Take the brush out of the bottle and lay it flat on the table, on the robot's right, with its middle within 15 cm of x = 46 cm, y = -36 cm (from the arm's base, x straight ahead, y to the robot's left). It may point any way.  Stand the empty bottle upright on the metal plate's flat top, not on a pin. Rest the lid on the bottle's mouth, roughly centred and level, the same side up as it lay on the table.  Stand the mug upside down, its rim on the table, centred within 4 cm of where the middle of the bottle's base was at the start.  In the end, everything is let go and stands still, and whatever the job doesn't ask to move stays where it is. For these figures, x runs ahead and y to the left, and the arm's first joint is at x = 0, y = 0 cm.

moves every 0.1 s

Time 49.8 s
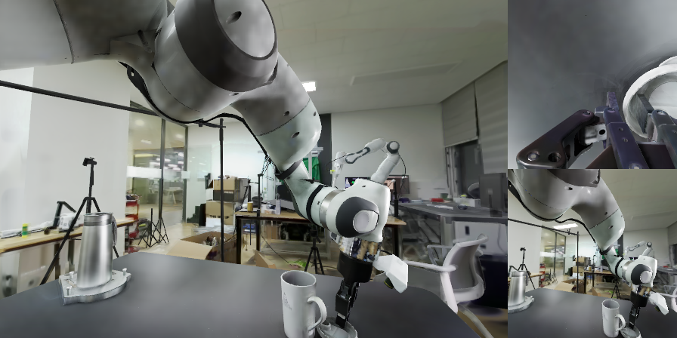C496 R557590380483597514437500422020e484468308

hold
R499499500
R498498500
R498499499
R498499499
R498499499
R498499499
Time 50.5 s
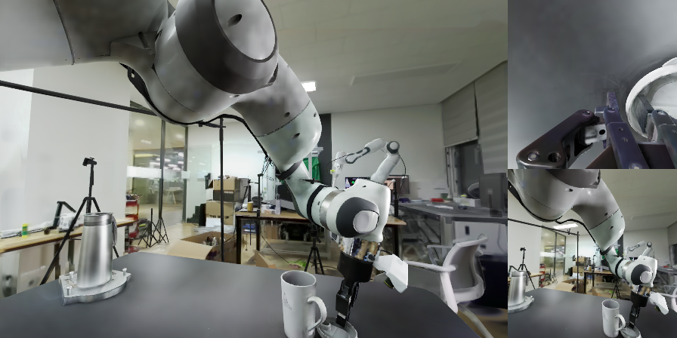C496 R557590381483597514437500422020e484469308

R498499499
R498499499
R498499498
R498499498
R499499498
R499499498
R499499498
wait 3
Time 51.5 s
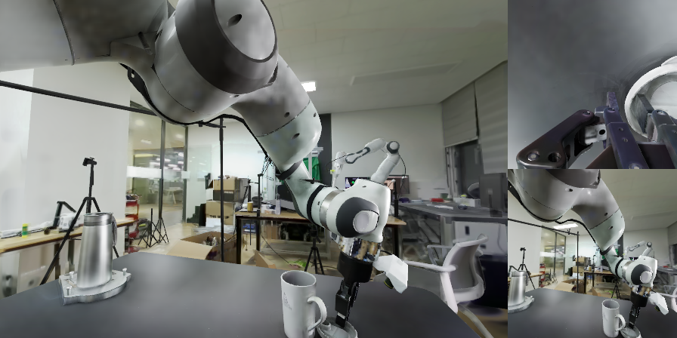C496 R557590380482597514437500422020e484469309

R499499499500500500480
R499499499500500500480
R499499499500500500484
R499499499500500500494
